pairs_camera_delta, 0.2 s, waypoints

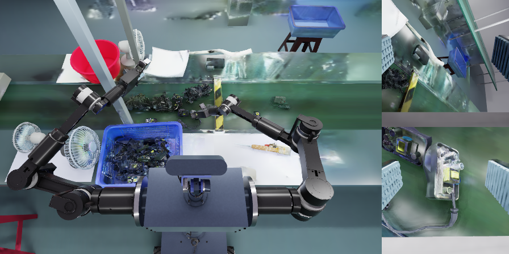R 43 -96 1406, -35 -5 93, 86 -40 31, 72. L -219 -291 1046, 36 -63 69, 46 -52 -71, 82. Camera 1266, -1 -49 -87

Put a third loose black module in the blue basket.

R: position x=+2 y=+1 z=+6 rotation rx=+0.3 ry=+0.0 rz=-0.1 grip=-1 | L: rotation rx=+0.1 ry=+0.3 rz=+0.0 grip=+2
